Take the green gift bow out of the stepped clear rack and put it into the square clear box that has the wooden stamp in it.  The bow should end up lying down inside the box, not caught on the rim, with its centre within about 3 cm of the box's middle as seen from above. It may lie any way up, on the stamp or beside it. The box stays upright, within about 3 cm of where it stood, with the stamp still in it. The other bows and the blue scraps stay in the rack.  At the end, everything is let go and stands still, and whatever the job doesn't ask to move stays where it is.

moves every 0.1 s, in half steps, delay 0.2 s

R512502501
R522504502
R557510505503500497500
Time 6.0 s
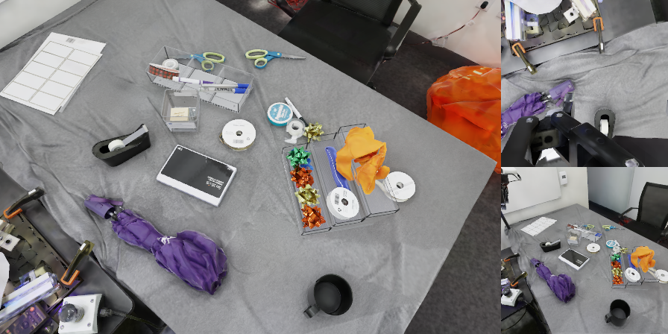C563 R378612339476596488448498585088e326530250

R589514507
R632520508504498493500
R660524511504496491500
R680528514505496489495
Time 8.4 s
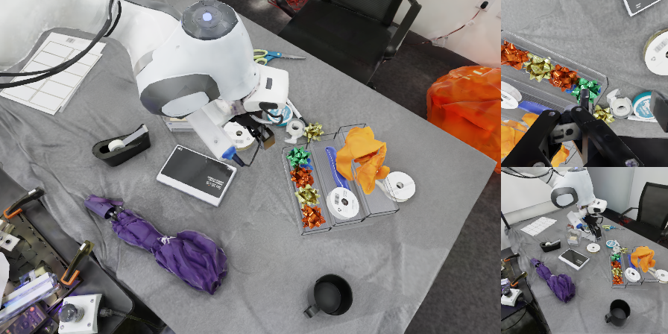C563 R509659348520597513442501581063e396546301

R599586524504496499500
R575562522
R555542519
R535520515
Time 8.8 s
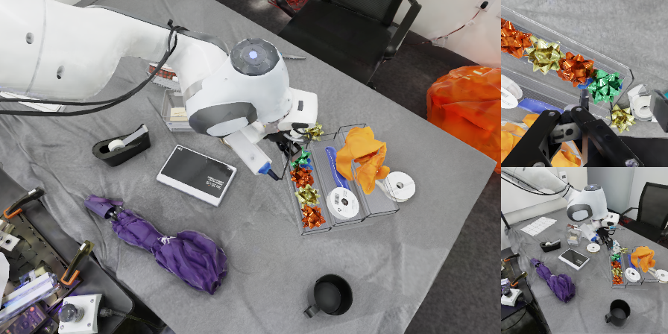C563 R521672349521597513441502581063e407558304

R522506512
R514500510
R508498508
R505500505
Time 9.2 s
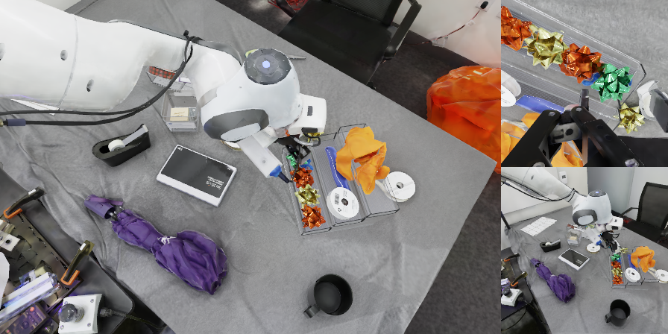C563 R526676351522597513441502581063e411564306

R503502503
hold
hold
hold
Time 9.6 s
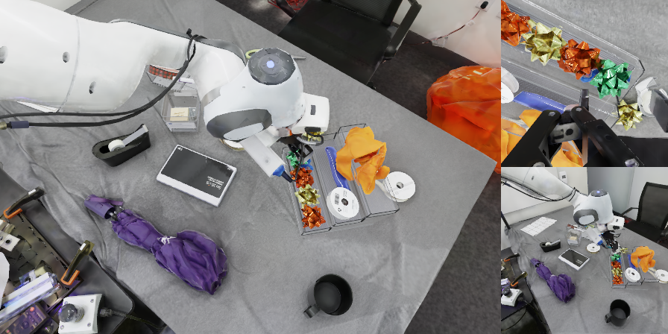C563 R527676351521597515440500580063e412565305

hold
hold
hold
hold
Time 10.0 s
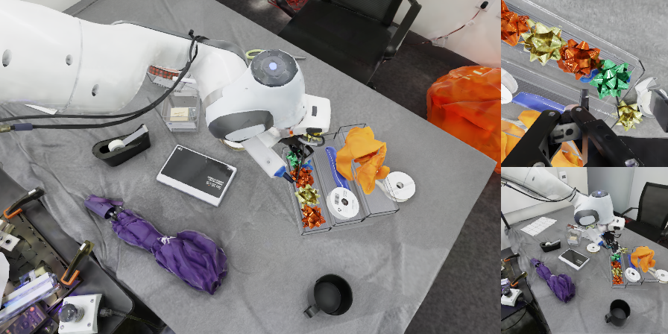C563 R527676352520597515440500580063e412566305

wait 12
R501504504
R506510510
R516534519
R526556527500498500500
R535584532
R540602535
R539604533
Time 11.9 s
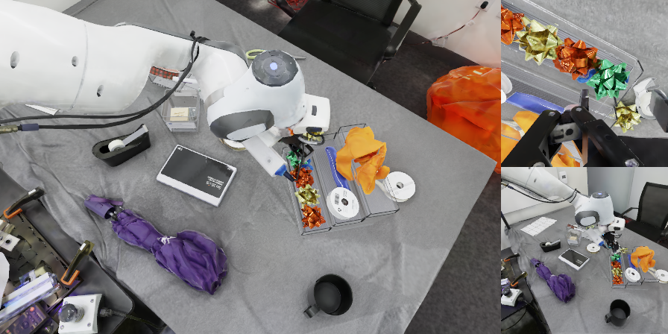C563 R528679353520597515439500580063e413569306

R540598529
R537580526
R534564521
R528546518
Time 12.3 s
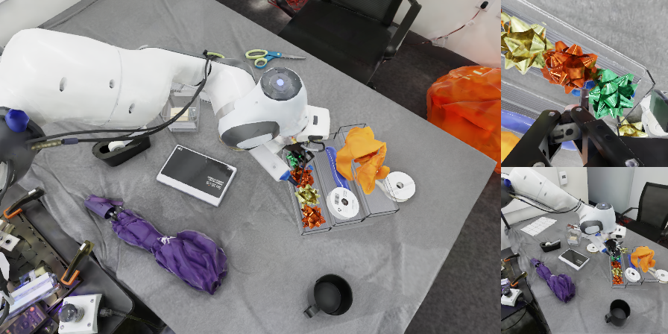C563 R530693357519597515438500579063e418580308

R525532515
R520520511
R516514508
R513512505
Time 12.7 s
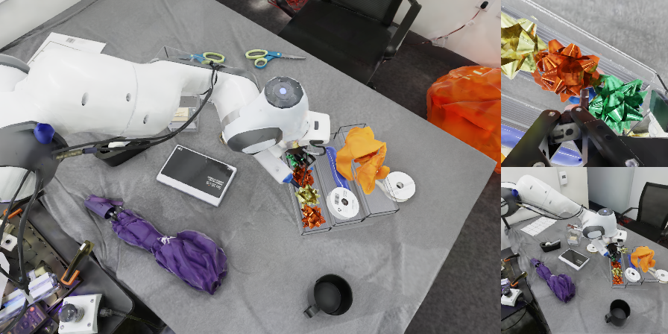C563 R533699358520597515438501578063e419588309

R512512503
R510512503502502501460
R508512502502502501460
R508510502502502501460
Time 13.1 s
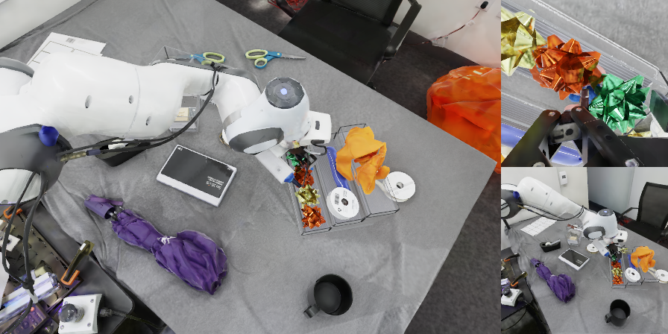C563 R534700359520597515438501578061e420590310

R506510502502502501460
R506512500502502501460
R504512501502502501469
R502510501502502501476
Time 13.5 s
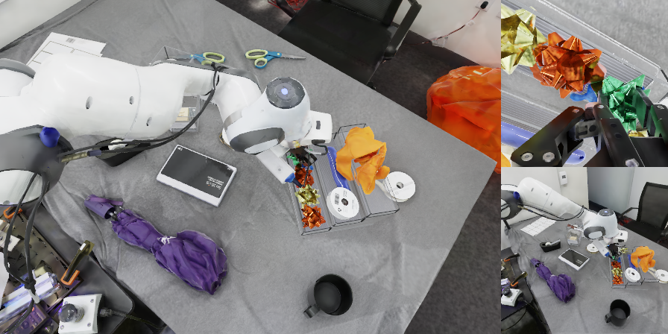C563 R534700359520597515438501579025e420590309

R502508501500502500476
R502508501498500499476
R502508501
R502508501
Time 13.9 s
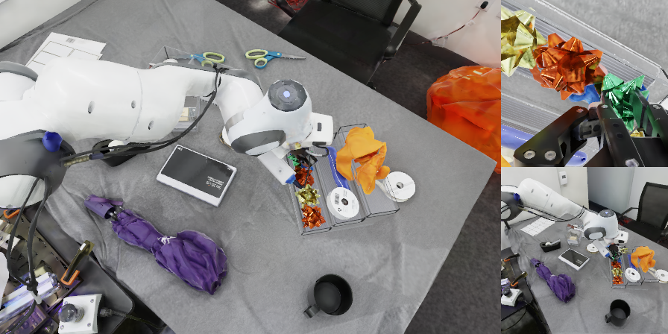C563 R535700359520597516439499579025e420591309

R502508501
R500508500
R500508500
R500508500
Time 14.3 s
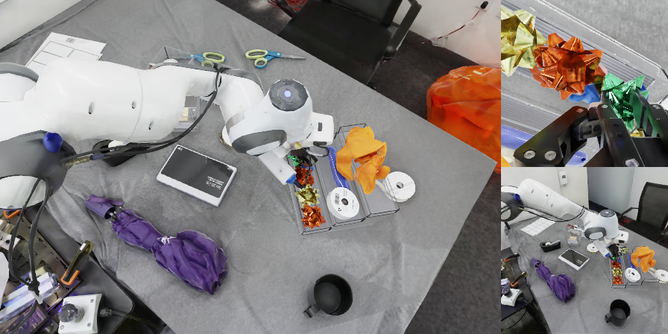C563 R535700359519597516439499579024e420591309

R500508500
R500508500
R500508500
R500508500
R500508500
R500508500
R500496500
R500484500
R498448501
R496414501
R471370509
R442338516
R396338526495496505490
R353352532492496508490
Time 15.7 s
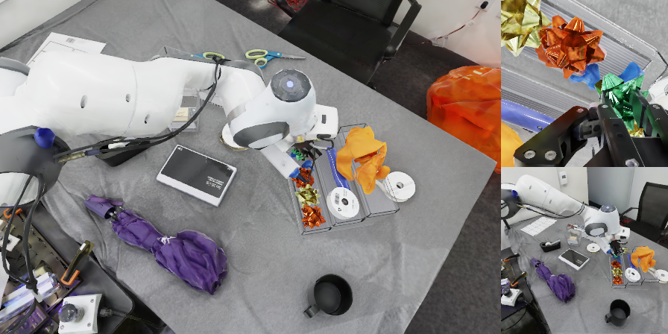C563 R536689362522596517439499579024e418584309

R319384535489494512490
R299412532487494511490
R292438528485494510490
R292454522485494510490
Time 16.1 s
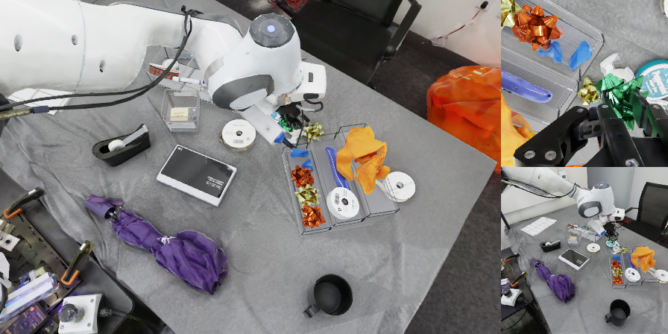C563 R523671372518597517436498577024e410568311

R295466518485494509490
R298472519488494507490
R303480518488494505490
R306486521490494506490
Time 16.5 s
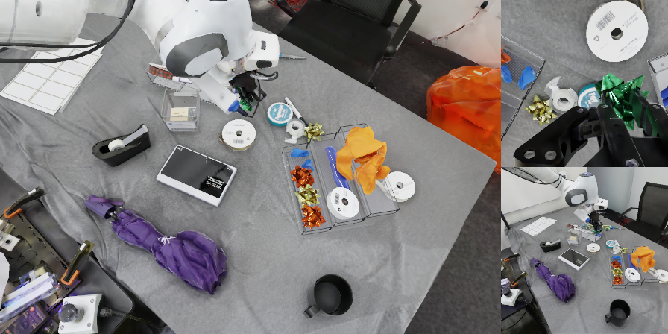C563 R492666384511599512432499574024e397553314

R319494519493496504490
R332502518493496502490
R361506511
R385508505
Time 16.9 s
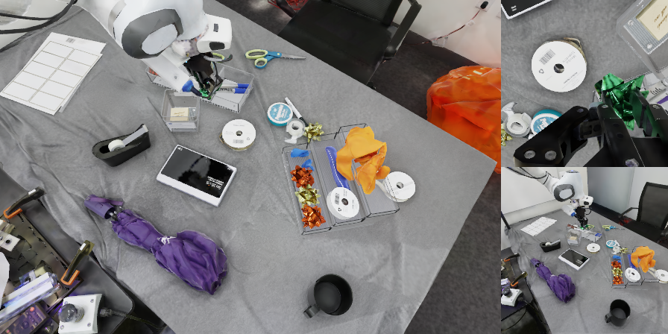C563 R469667391507599508430499571024e387547315

R419506495
R443502487
R468494481
R481488476
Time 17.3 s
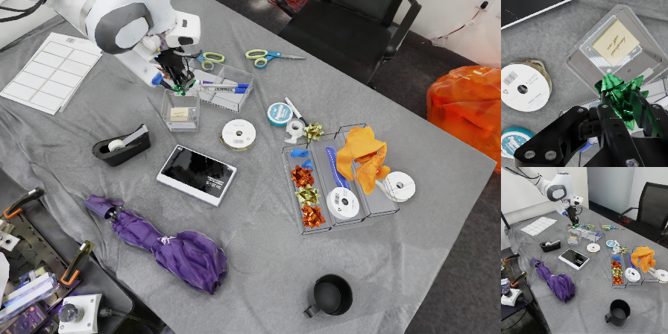C563 R453670396505600506429499571024e382544316

R488484476
R487482478
R489482479
R489482479
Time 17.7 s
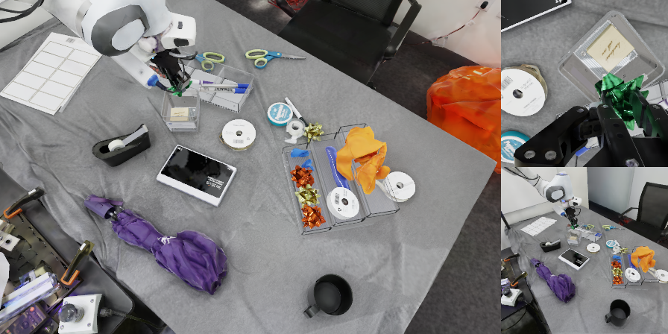C563 R452671396505600506429499571024e381544316

R487486478
R487494478
R488502482
R495506488
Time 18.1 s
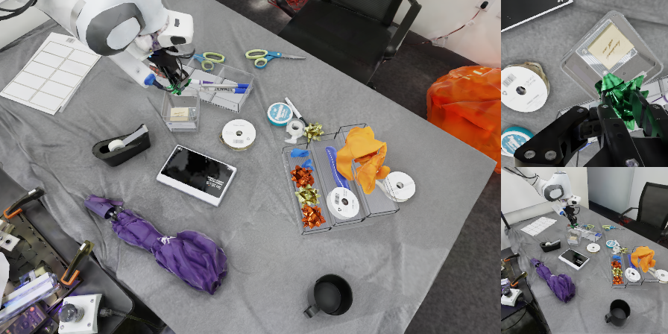C563 R451668395507599508429500571024e380542315

R499508496
R504506501
R505504505
R504502507
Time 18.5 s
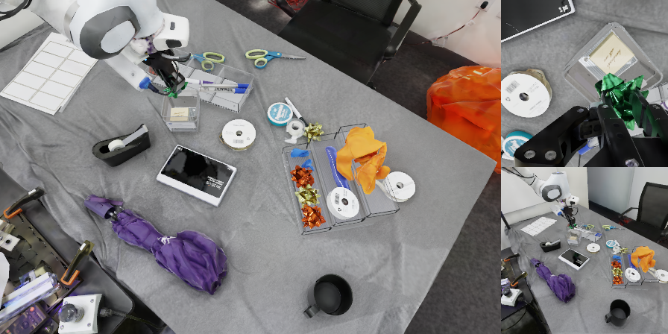C563 R450669393507599507430500571024e379541313

R504502507
R505502505
R505502505
R507502506
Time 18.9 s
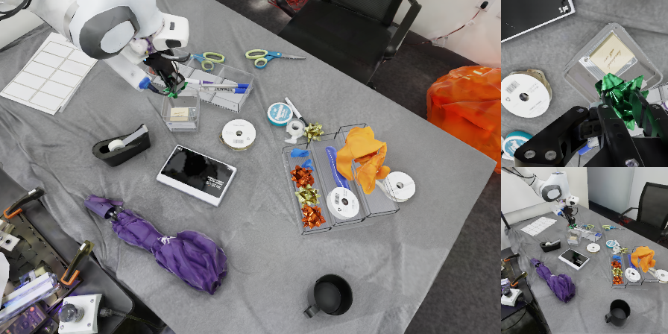C563 R450668393507599507430500571024e379541313

R505502505
R505502505
R503504503
R501504502
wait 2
